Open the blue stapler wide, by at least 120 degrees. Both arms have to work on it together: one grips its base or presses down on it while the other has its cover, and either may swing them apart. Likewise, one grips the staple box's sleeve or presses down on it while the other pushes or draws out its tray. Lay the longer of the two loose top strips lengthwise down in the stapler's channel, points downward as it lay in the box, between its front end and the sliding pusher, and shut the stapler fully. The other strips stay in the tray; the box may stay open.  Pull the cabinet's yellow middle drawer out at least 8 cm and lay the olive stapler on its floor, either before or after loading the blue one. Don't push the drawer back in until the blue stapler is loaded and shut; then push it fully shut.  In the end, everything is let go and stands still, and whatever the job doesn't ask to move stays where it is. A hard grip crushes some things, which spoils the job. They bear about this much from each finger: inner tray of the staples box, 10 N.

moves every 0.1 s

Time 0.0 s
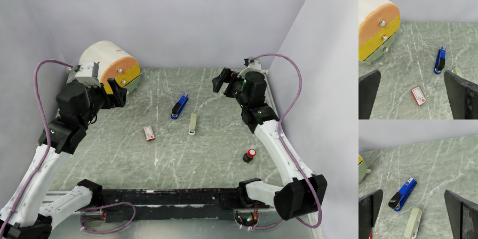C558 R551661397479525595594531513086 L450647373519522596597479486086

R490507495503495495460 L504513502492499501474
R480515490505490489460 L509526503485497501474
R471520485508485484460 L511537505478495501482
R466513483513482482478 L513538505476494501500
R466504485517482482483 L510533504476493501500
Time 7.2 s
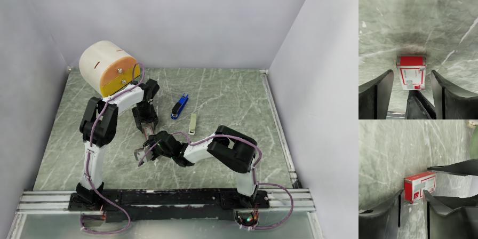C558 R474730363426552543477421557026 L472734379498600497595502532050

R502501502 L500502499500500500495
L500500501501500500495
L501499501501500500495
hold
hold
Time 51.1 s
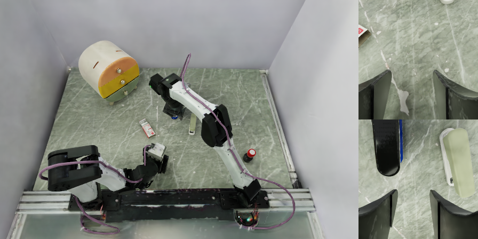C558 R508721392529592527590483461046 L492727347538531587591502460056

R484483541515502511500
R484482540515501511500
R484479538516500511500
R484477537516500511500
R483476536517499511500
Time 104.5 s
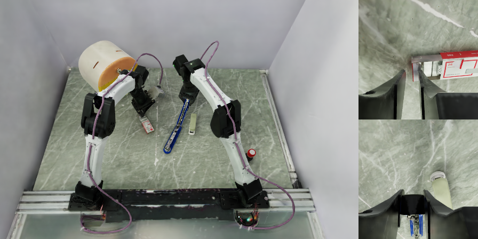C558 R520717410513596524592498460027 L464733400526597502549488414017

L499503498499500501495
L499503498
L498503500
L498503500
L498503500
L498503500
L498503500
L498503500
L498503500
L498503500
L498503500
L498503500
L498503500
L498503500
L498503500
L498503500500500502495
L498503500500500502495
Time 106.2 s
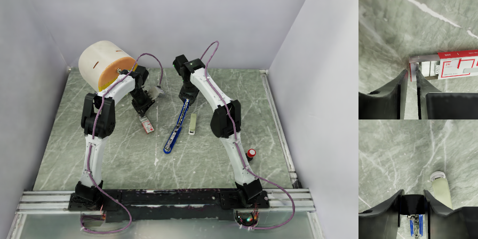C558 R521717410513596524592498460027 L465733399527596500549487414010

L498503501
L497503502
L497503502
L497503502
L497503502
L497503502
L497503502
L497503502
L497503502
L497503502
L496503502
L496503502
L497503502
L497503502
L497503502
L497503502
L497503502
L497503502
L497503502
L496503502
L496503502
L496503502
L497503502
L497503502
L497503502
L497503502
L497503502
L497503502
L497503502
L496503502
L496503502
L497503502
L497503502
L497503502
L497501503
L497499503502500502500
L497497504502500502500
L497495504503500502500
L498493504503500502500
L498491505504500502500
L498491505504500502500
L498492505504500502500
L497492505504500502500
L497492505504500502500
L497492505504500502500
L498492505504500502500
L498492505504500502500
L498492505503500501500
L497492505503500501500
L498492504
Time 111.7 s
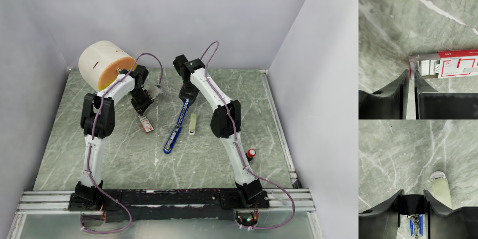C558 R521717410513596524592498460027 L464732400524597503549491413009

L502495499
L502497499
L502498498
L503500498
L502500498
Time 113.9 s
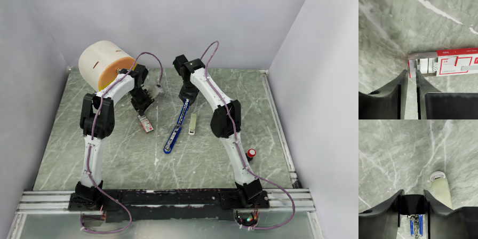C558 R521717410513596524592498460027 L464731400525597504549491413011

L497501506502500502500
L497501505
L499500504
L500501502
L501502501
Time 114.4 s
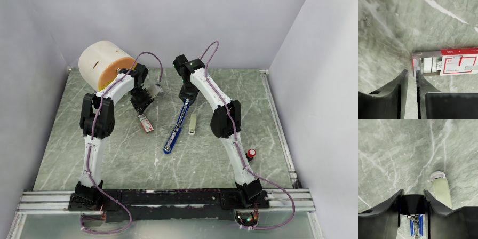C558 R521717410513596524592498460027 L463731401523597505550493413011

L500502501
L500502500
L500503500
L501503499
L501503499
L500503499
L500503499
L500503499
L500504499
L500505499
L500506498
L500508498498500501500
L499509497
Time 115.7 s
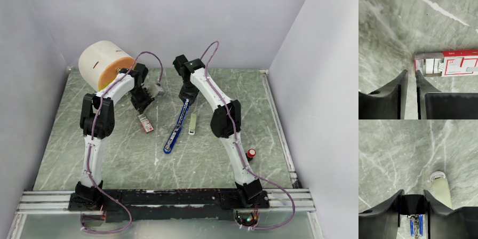C558 R521717410513596524592498460027 L463731402524597507549494413011

L499509496497500501500
L499508496
L499506496
L499506497
L499506496
L499506496
L499506496
L498506495
L498506495
L498506495
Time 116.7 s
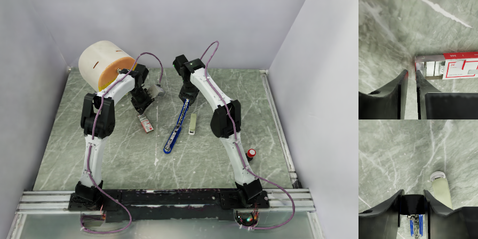C558 R521717410513596524592498460027 L463732402523597506550493413011

L498506495
L499505496
L500503498
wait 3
L499498499
L500496500
L500494500
L500492500501500500500
L500491501
L500489502
L500490501502500500505
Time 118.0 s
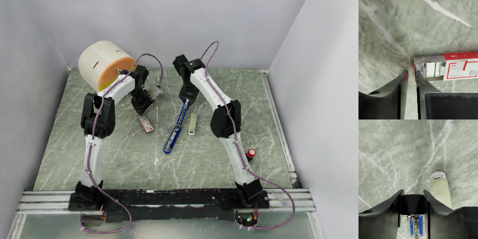C558 R521717410513596524592498460027 L463733401523597505550493413011

L500489501502500499505
L500489502
L500490501
L501490501
L501490501
L501490501
L501490501
L501490501
L501490501
L501491502
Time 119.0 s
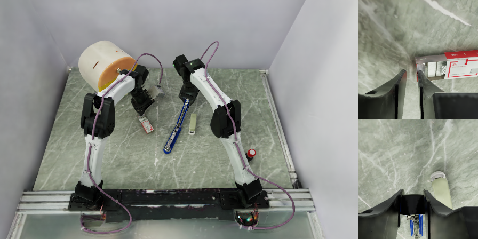C558 R521717410513596524592498460027 L463733401523597505550493413015

L501492502
L501495502
L501498501
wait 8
L500502501
L500503501499500500500
L500504501
L501505500
L500506500
L500507500
L500508500498500501500
L500509499
L500510499
L500511499
L500511499
L499512499497500501500
L499512499
L499512499
L500512499
L499512499
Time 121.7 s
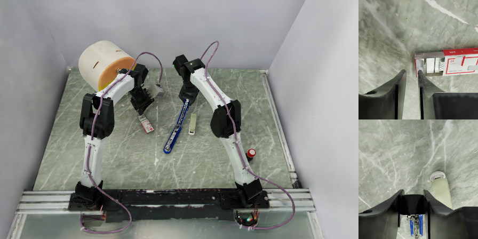C558 R521717410513596524592498460027 L463731401523597506549493413015

L499512499
L499510498
L500506498
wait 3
L500498500
L500497501501500500500
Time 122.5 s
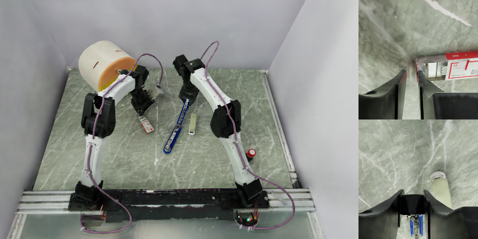C558 R521717410513596524592498460027 L463734401523597504550492414015

L500495501
L500493501502500499500
L500491501
L500490502
L501490501
L501490502
L501492501
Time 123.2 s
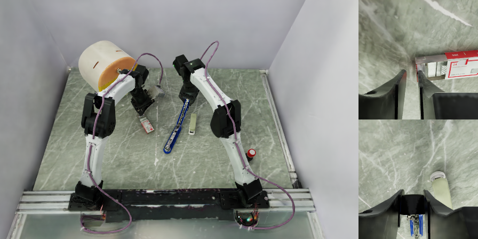C558 R521717410513596524592498460027 L463733401523597504549492413015

L501492501
L501492501
L501492501
L501492501
L501492501
L501493501
L501493501
L501493501
L501493501
L500496501
L500499500
hold
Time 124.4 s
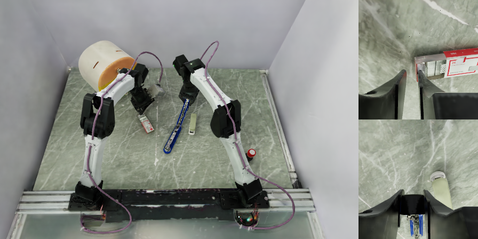C558 R521717410513596524592498460027 L463731401523597505549493413015

hold
hold
hold
hold
hold
L500501500501500500505
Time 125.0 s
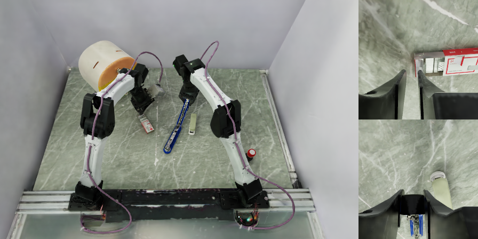C558 R521717410513596524592498460027 L463731401523597505549493413016

L500501500501500500505
hold
hold
L499502499
L499502498
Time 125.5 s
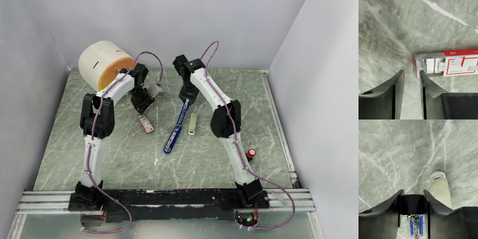C558 R521717410513596524592498460027 L463731402524597506549494413020

L499503498
L499504499499500501500
L499505500
L499505499
L499506499498500501500
L499507499
L498508499
L498509498497500501500
L499510498497500502500
L499511498497500502500
L499511498497500502500
L498511498497499502500
L498511498497500502500
L498511498497499502500
L498511498497499502500
L498511498497499502500
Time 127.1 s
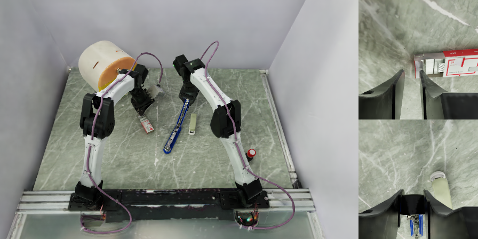C558 R521717410513596524592498460027 L463732401523597505549493413020

L498509499497500501500
L498504500
L498503500
L499503499
L500503499
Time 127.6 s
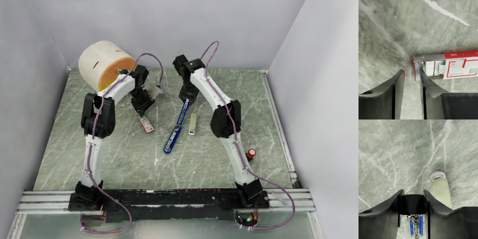C558 R521717410513596524592498460027 L463733401523597504549492413020

L500503499
L500503499
L499503499
L499503500
L500503499
L500502499
L500502499
L500502499
L500502499500500501495
L500502500500500501495
L499502500
L498502501
L498502501
L499502501
L499502501
L499502501
L499502500500499500495
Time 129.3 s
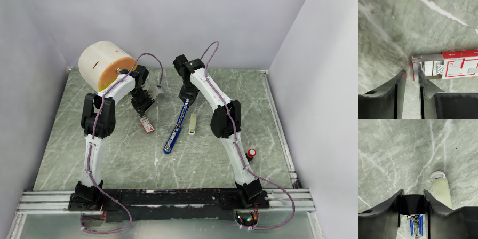C558 R521717410513596524592498460027 L463733400524597503549491413016

L499502500500499500495
L499502500500500500495
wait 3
L500502501
L500502501
hold
L499502501
L499502501
L499502501
L499502501
L499502501
L500502501
hold
hold
L499502501
L499502501
L499502501
L499502501
L499502501
L500502501
L500502501
L500502501
L499502501
L499502501
L499502501500500500495
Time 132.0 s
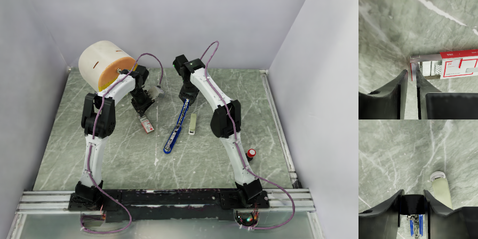C558 R521717410513596524591498460027 L464733400524597502549490414010

L499502501500500500495
L499502501
L499502503
L499502503
L499502503
L499502503501500500507
L499502503
L499502503
L499502503
L499502502
L499502503
L499502502
L499502503
L499502503
L499502502
L499502502
L499502503
L499502502
L499502502
L499502503
L499502502
L499502502
L499502502
L499502503
L499502502
L499502502
L499502502
L499502502
L499502503
L499502503
L499502503
L499502502
L499502502
L499502502
L499502503
L499502502
L499502503
L499502502
L499502502
L499502502
L499502502
L499502503
L499502502
L498502503
L498502504502500501500
L498502504502500501514
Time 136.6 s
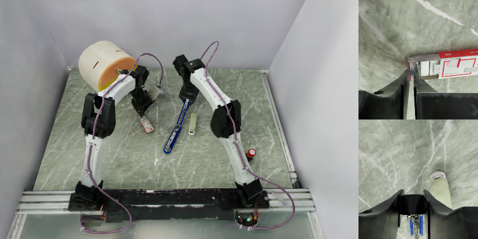C558 R521717410513596524591498460027 L464733400524597502549489414007

L497502505502500502507
L497502505
L498502502
L498502503
L498502503
L498502503
L498502503
L498502503
L498502503
L498502503
L498502503
L498502503
L498502503
L498502503
L498502503
L498502503
L498502503
L498502503
L498502503502500501495
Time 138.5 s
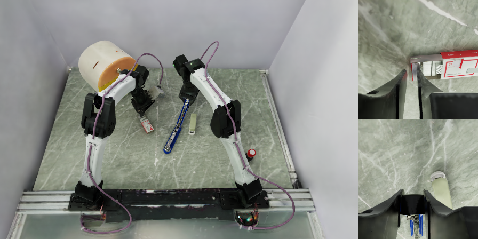C558 R521717410513596524591498460027 L464733400523597502549490414013

L498502503502500501495
L498502504502500501495
L497502505
L497502506
L497502506
L497502506503500501500
L497502506503500501500
L497502506503500501500
L497502506503500501500
L497502506503500501500
L497502506503500501500
L497502506503500501500
L497502506503500501500
L497502506503500501500
L497502506503500501500
L497502506503500501500
L497502506503500501500
L497502506503500501500
L497502506503500501500
L497502506503500501500
L496502507503500502500
L496502508504500502500
L496501509504500502505
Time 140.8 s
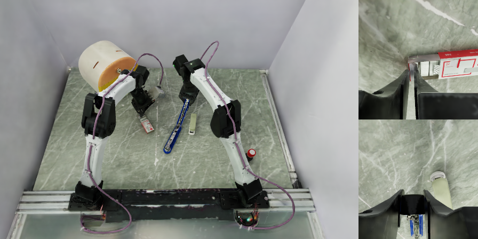C558 R521717410513596524591498460027 L464733399524597502549489414007

L495501510505500502505
L495501510505500503500
L495501509505500502500
L495501510505500502500
L495501510505500503500
L495500510505500503500
L495500510505500503500
L495500510505500503500
L495500510505500503500
L495500510505500503500
L495500510505500503500
L495500510505500503500
L495500510505500503500
L495500510505500503500
L495500510505500503500
L495500510505500503500
L495500510505500503500
L495500510505500503500
L496501507504500502500
L497501504502500501500
L498501502501500501500
L499501500500500500500
L499499500
L499497501501500500500
L499494502502500500500
L499490503503500499500
L500485503504500499500
L500481504505500499500
L500476505507500498500
L501471506508500498500
L501471505511500499513
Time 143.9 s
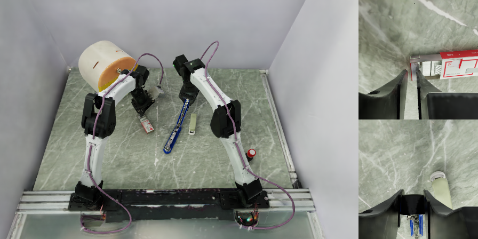C558 R521717410513596524591498460027 L464733400523597503550491414013

L501470504515499501513
L501469503517499502510
L502468503518498502500
L506466507520499501500
L508465507521498501500
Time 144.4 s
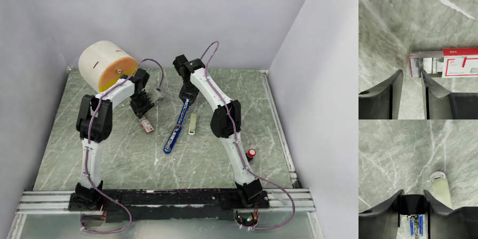C558 R521717410513596524591498460027 L461733398516598513550504413025

L508465507521498501500
L508464508521498501500
L508466510518498499500
L508469511514498497500
L507474510511498496500
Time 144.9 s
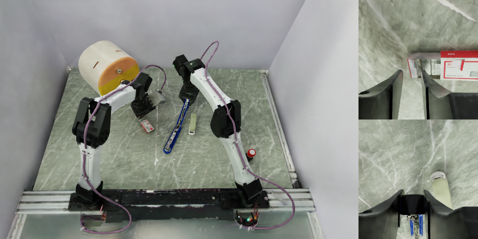C558 R521717410513596524591498460027 L462732398511596524550516415025

L506478507508499497500
L506481504506499497500
L506482503505499497500
L506483503504499497500
L506486503504499497500
L506488502503499498500
L506489502503499498500
L506490502503499498500
L506490502503500498500
L506490502503500498500
L506490502503500498500
L506490502503500498500
L506489502503500498500
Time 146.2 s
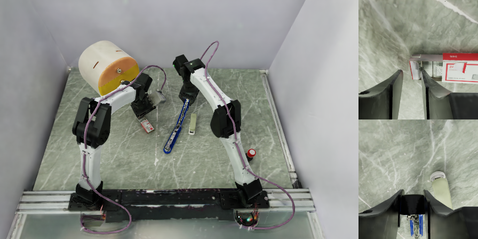C558 R521717410513596524591498460027 L462733399511596525550517415025

L506490502503500498500
L505490502503500498500
L504490502503500498500
L502491502502500498500
L501491501
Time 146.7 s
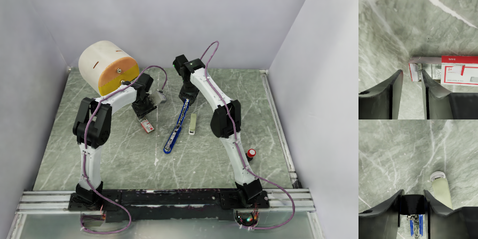C558 R521717410513596524591498460027 L463733399511596526550518415025

L501491501
L500492501
L500493501
L500496500
hold
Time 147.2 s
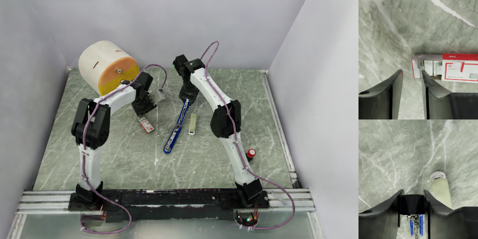C558 R521717410513596524591498460027 L463730400511595528551519416025

hold
hold
L500501496498500500500
L500502494497500500500
L499502495
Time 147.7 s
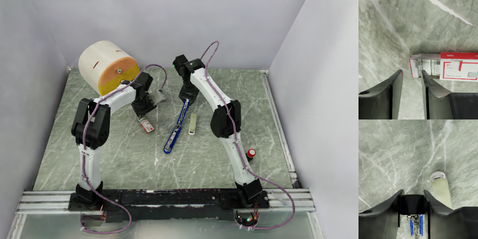C558 R521717410513596524591498460027 L463731399512596527550518415025

L500501498
hold
hold
hold
hold
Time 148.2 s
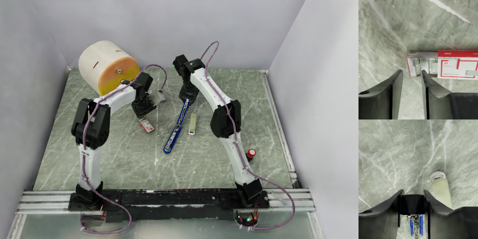C558 R521717410513596524591498460027 L463731398512596526550516415025

hold
L500500502
L500500502
L500500502
L501500502
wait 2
L500502500
L500503500
L500503500
L499503499
L499505499
L499508498
L499509498498500501500
L499512497
